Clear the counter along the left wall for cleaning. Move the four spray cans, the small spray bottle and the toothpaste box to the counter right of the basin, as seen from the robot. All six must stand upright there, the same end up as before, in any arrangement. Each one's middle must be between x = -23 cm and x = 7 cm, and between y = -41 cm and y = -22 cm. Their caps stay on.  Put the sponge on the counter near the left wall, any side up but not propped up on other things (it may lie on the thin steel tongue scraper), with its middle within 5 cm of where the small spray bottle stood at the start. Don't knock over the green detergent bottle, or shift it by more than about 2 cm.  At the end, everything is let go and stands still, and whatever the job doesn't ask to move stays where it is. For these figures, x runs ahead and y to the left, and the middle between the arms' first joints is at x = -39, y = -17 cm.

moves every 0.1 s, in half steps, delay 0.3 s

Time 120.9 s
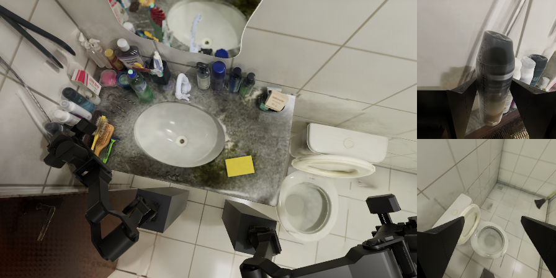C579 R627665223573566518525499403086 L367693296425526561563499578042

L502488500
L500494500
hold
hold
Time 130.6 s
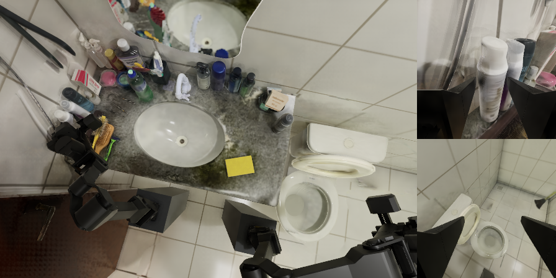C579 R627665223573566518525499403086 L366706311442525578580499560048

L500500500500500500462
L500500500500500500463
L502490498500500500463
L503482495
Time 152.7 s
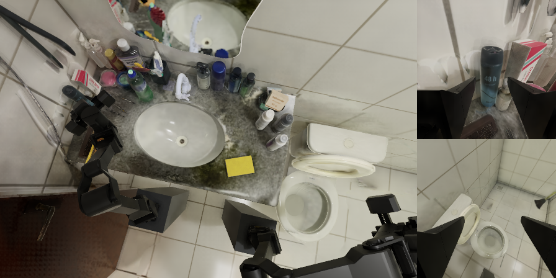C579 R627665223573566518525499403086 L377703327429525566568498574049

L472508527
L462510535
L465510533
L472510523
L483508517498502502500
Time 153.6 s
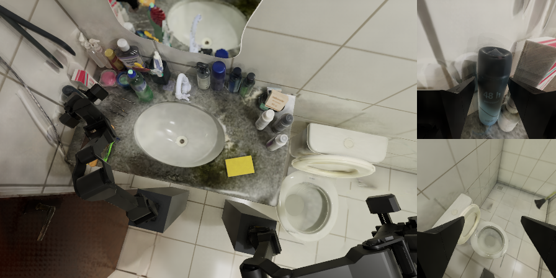C579 R627665223573566518525499403086 L368707335429525566568499574049

L500498498500500500462
L501490496500500500462
L501476494
L507462482
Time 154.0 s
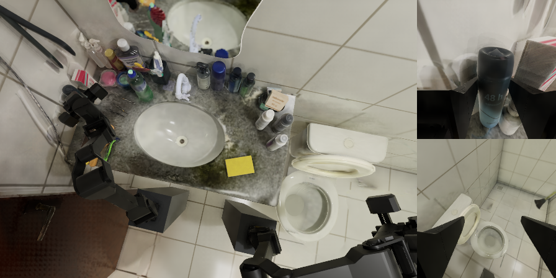C579 R627665223573566518525499403086 L368707335429525566568499573039

L511452472
L518442452
L524434439
L522440441
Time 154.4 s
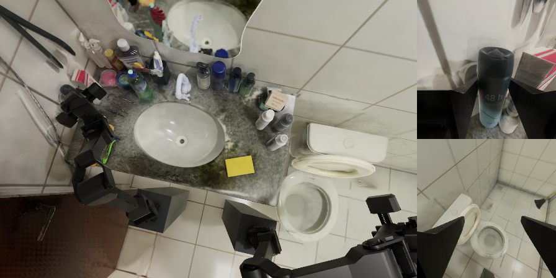C579 R627665223573566518525499403086 L369701333429525566568499573039

L520448452
L512466467
L508478478
L504490489
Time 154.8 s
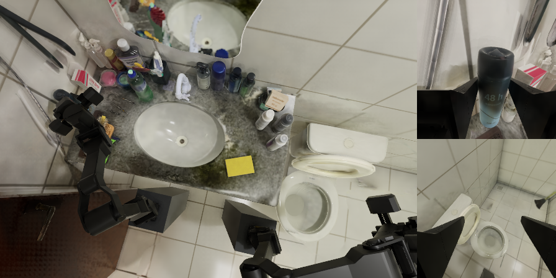C579 R627665223573566518525499403086 L372689323429525566568498574039

L502496498
hold
hold
hold
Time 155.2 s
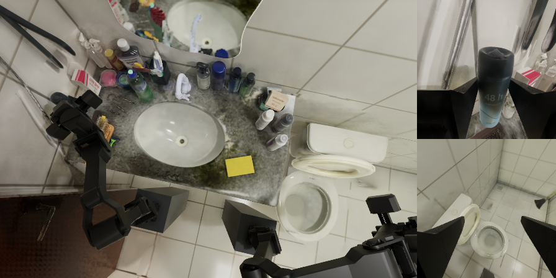C579 R627665223573566518525499403086 L374685319429525566568498574039

hold
L510498498498504500490
L522498498500510500490
L548502497500524500490
L569504498498536502490
L599500498498546502490
L620502499498552502490
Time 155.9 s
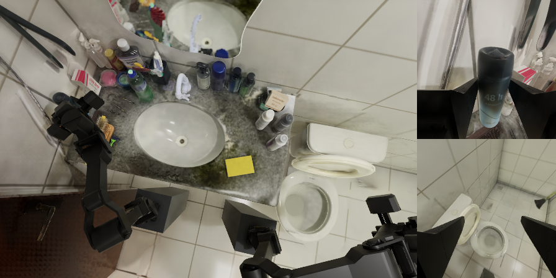C579 R627665223573566518525499403086 L376684319431525568570499572039

L634502500500552500490
L638502501500550500490
L645502504500546500490
L647504504500544500490
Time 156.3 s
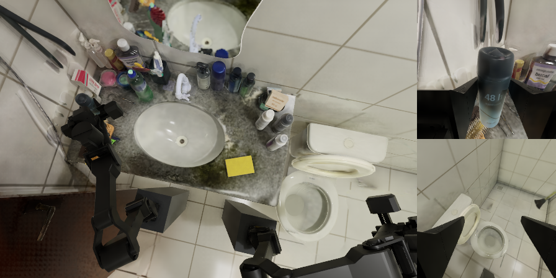C579 R627665223573566518525499403086 L398684318458525587590499544039

L646504500498542500490
L644506496498542500490
L643508494500542500490
L645510492500544500490
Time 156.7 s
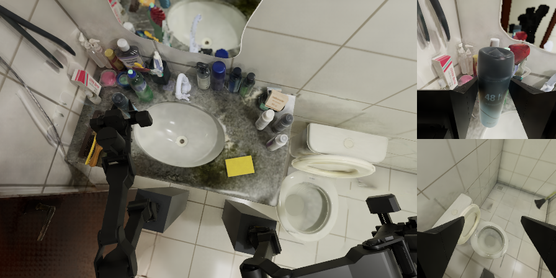C579 R627665223573566518525499403086 L428685319489525596599499512039

L645512492500542500490
L645514492500540500490
L647518494500538498490
L648516498500536498490
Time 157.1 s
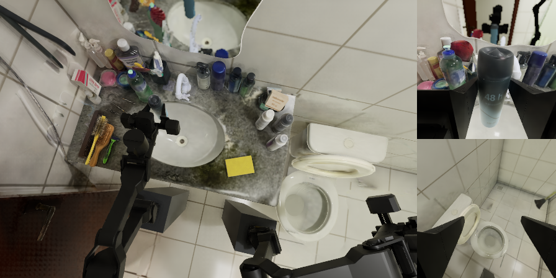C579 R627665223573566518525499403086 L453686318514525596599499486039

L648520498500534500490
L646518500500534500490
L646518500500532500490
L643518503500530500490
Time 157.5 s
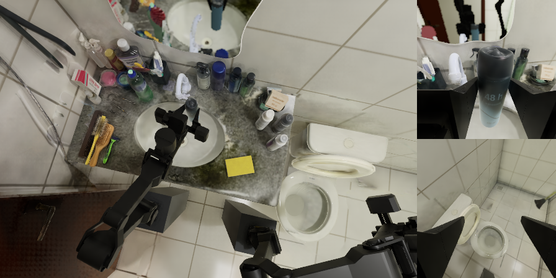C579 R627665223573566518525499403086 L484689316540525588591499459039

L626516502502528500490
L606514501502524500490
L578528504500516500490
L556538506500510500490
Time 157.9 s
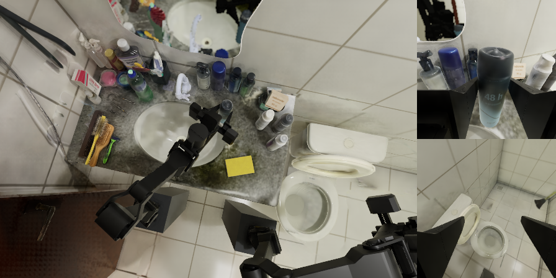C579 R627665223573566518525499403086 L513694316558526577580499440039

L530544507
L514542508
L505532503
L500526502
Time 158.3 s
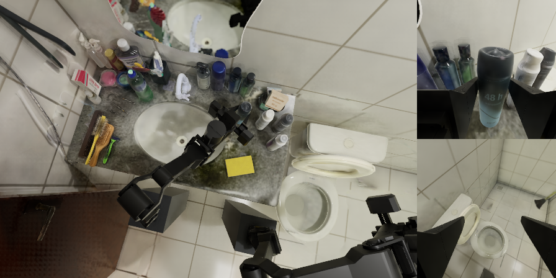C579 R627665223573566518525499403086 L531701316568525569571499430039

L500514500500500500525
L500504500500500500525
L500500500500500500524
hold
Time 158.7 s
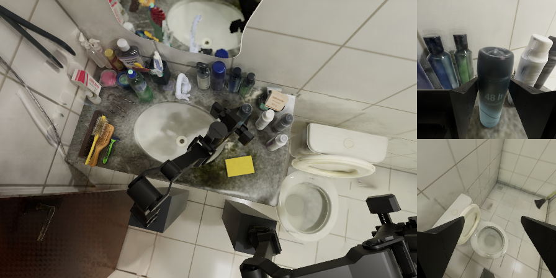C579 R627665223573566518525499403086 L532706317568525568571499430039

hold
hold
hold
L490496490
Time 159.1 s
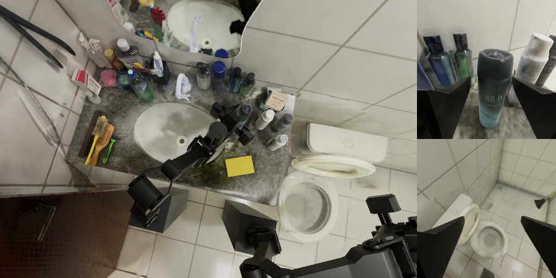C579 R627665223573566518525499403086 L532706317568525569571499430063

L482496481
L461490462
L440484448498498500500
L425486459496492503500
L419488480495486505500
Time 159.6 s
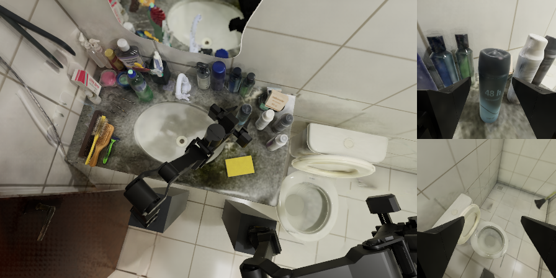C579 R627665223573566518525499403086 L529705314568525569571499430063

L399490506493476507500
L384492519491468508500
L366494524487462508500
L360494523485460507500
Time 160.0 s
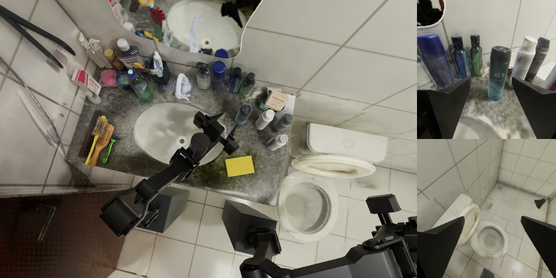C579 R627665223573566518525499403086 L515702308563528572575499434063

L356496522485460507500
L356496522485458507500
L357498518485456505500
L360500515485456505500
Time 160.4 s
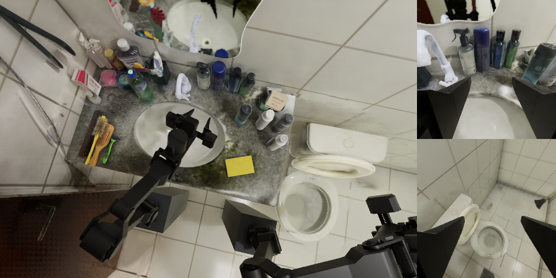C579 R627665223573566518525499403086 L488700313541537583590499456063

L360502511484454503500
L359500509482454501500
L361504505482454499493
L363506504484454499493
